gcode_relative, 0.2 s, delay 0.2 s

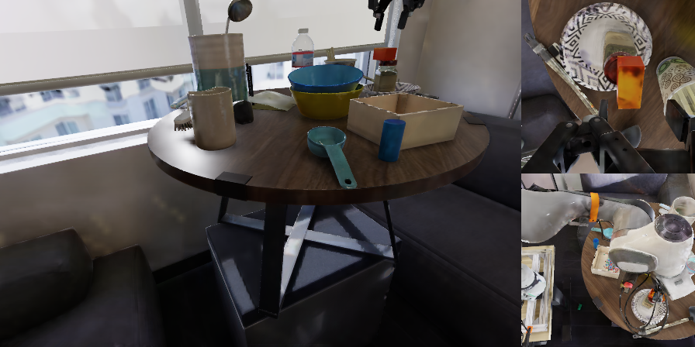R 615 -196 188, 18 -10 -98, 47 88 0, 59. Camera 209 485 181, 73 -49 -47, -58 -81 -6

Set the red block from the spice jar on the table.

G91 G1 X3.7 Y-2.4 Z-22.7 A0.0 B0.0 C0.0 S51.6
